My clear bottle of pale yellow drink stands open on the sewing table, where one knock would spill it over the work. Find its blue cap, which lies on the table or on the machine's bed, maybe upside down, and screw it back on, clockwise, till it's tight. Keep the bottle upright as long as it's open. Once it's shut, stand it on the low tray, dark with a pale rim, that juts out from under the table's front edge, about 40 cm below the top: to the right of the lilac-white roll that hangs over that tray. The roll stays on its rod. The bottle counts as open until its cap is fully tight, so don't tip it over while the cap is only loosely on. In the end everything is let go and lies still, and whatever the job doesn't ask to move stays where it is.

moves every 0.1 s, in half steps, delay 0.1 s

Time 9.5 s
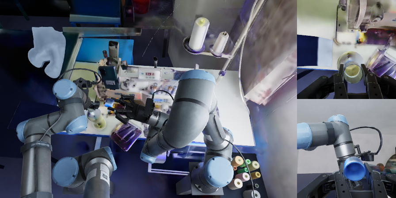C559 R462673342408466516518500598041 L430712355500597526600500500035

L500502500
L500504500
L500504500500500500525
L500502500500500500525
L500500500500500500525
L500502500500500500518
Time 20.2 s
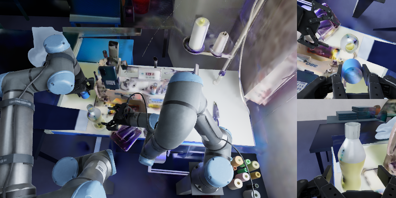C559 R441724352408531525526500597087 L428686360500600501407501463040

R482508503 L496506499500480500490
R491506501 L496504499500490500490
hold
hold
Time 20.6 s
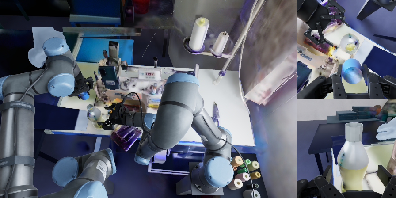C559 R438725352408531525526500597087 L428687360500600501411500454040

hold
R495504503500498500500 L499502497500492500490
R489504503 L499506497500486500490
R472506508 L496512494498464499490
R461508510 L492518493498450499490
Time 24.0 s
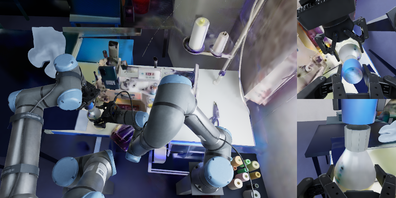C559 R427727356408530524525500597077 L431702354500600499443499418040

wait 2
L500502500
L499504502
L499506502
L499506502
L500506500
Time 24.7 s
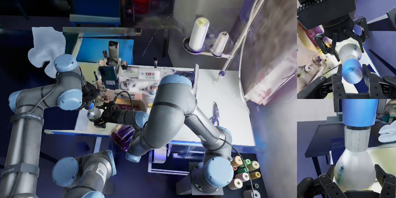C559 R427727356408530524525500597077 L431702355500600500443499418040

L500506500
L500504500
L500504500
L500506500
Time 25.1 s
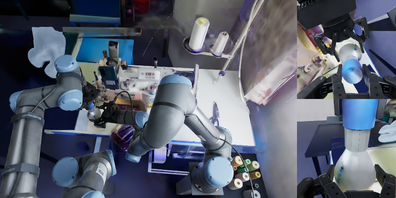C559 R427727356408530524525500597077 L431703355500600500443499418040

L500506500
L500506500
L500504500
L500506500
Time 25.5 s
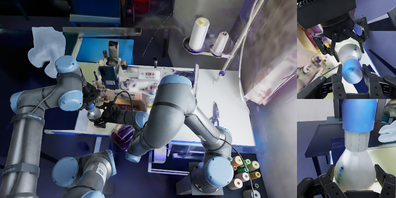C559 R427727356408530524525500597077 L431704355499600499443499418040

L500506500
L500506500
L500506500
L502506501
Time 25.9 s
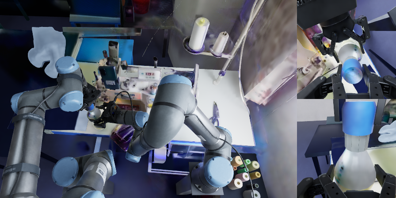C559 R427727356408530524525500597077 L431705354499600499443499418040

L502504501
L502504501
L500504500
L500506500
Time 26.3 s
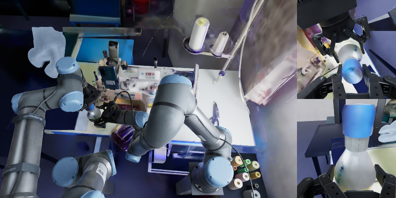C559 R427727356408530524525500597077 L431706354499600499443499418040

L500506500
L502506501
L502506501
L500508500
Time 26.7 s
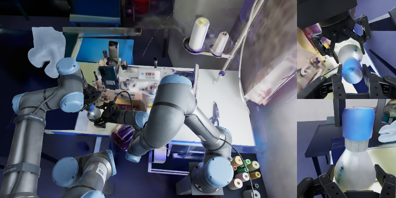C559 R427727356408530524525500597077 L431707355499600499443499418040

L500508500
L500504500
L502504501
L500504500
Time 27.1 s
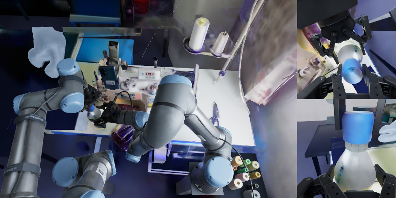C559 R427727356408530524525500597077 L431707354499600499443499418040

L500506500
L500506500
L502506501
L502506501
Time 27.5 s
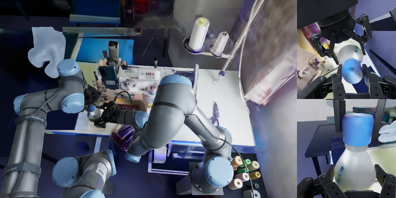C559 R427727356408530524525500597077 L431708355499600499443499418040

L500506500
L500504500
L500504500
L502504501
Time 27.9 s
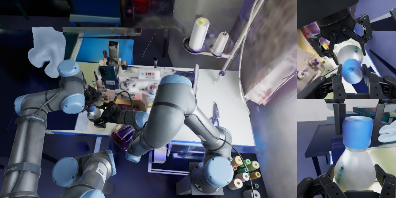C559 R427727356408530524525500597077 L431709354499600499443499418040

L502506501
L500506500
L500504500
L500504500
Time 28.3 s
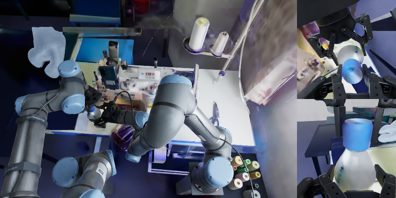C559 R427727356408530524525500597077 L431710355499600499443499418040

L500506500
L500506500
L500506500
hold
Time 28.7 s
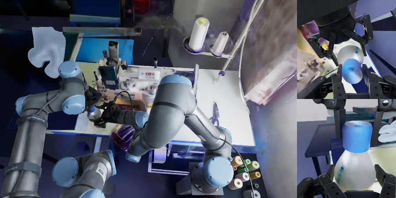C559 R427727356408530524525500597077 L431711355499600500443499418040

hold
L500500500
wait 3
L500500500500522500490
L500500500500546500490
L500500500500584500490
L500500500500604500490
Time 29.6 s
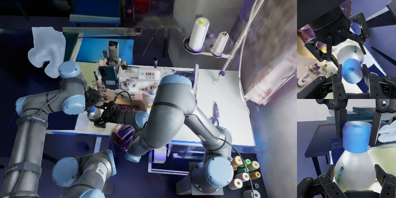C559 R427727356408530524525500597077 L430711355499600500424499435040

L500498500500618500490
L502498501500618500490
L502500501501610498490
L502500501501602498490
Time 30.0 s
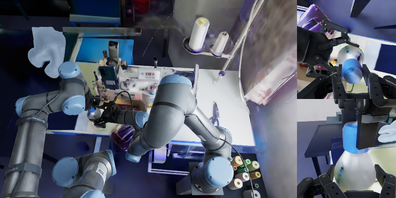C559 R427727356408530524525500597077 L430711354499600500400499503040

L502498501501582498490
L502498501500568500490
L502498501500550500490
L502498501500544500490
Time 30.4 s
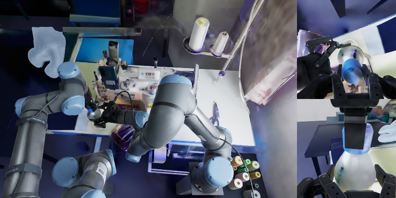C559 R427727356408530524525500597077 L430711354499600500412499548040

L502498501501536498490
L502498501501532498490
R499502497 L504498501501518498490
R499502497 L504500501500508500490
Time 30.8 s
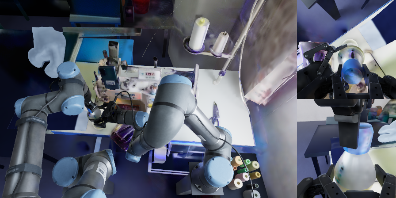C559 R427727356408530525526500597077 L430711354500600500423500564040

R499502497
R499502497
R499502497
R499502497
R499502497
R499502497
R499502497 L502498501501508498490
R499502497 L502498501501514498490
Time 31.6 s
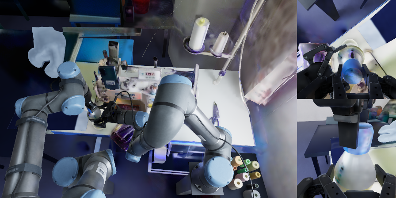C559 R427727356408530525526500597077 L430711354499600500424499565040

R499502497 L504500501501520498490
R499502497 L504500501500520500490
R499502496 L504500501500514500490
R499502496 L502500501501506498490
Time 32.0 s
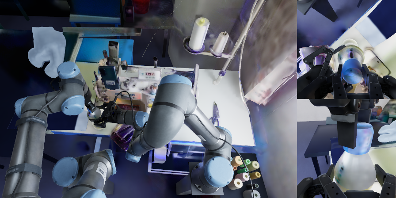C559 R427727356408530525526500597077 L430711355499600500432499573040

R499502496
R499502497
R499502496
R499502496
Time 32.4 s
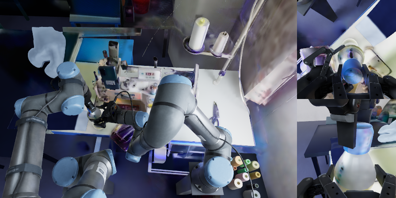C559 R427727356408530525526500597077 L430711355500600501432500573040

R499502496
R499502496
R499502496501500498514 L502500501500502500525
R499502496501500498510 L502500501500502500525
R499502497499498497510 L502500501500500500526
R501500498498498499509 L502498501500500500520
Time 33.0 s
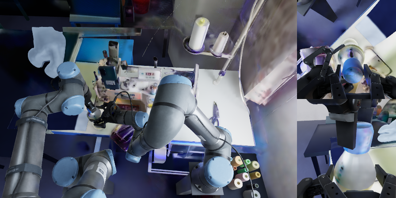C559 R427728355408531524526499597088 L430711355500600500432499574058

L502498501500500500507
hold
hold
hold
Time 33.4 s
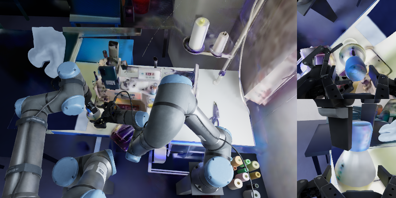C559 R427727356408531524525500597087 L431711355500600500432499574065

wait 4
R514498496 L500500500500488500500
R528496491 L500502500500478500500
R570488481 L500502500500448500500
R598482472 L502502501500428500500
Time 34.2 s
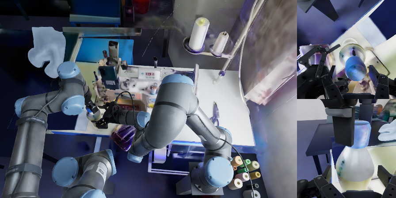C559 R432727354408531524525500597087 L431711355500600501423499564065

R628472471495502496500 L502504501501406498500
R635464473491504491500 L501504503503402499500
R643454482484506484500 L501504504512408502500
R644450487479506480500 L501502504518418504500
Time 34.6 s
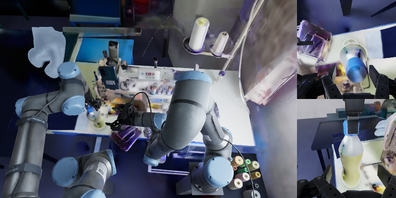C559 R457721349410537524527504596087 L431711355499600502400499509065

R642448491478506478500 L499502502530434510500
R642448491476506477500 L497502503536444512500
R640448492478508478500 L497504503546458520500
R642448492478508478500 L496502505552466522500
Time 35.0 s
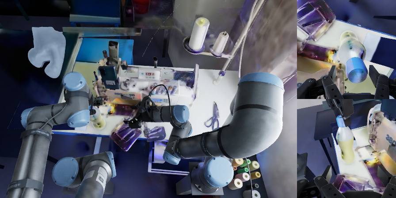C559 R483712347418553521532514594087 L430711356488597522404494471065

R641448494480510478500 L496502505555472525500
R642448497480510478500 L494500504555472525500
R641448501482512479500 L494500504553472524500
R642448503482514477500 L495500503555472525500
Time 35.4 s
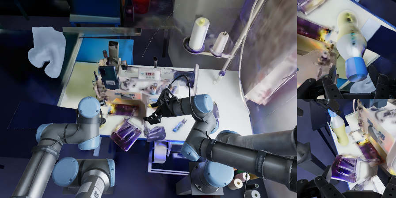C559 R509703347428567518541521589087 L430711358467580550412493452065

R641448507486516478500 L495502503551474523500
R642448511486518478500 L496504501547474522500
R642452516490520480500 L496502501533482515500
R644452516491522478500 L498502499521488511500
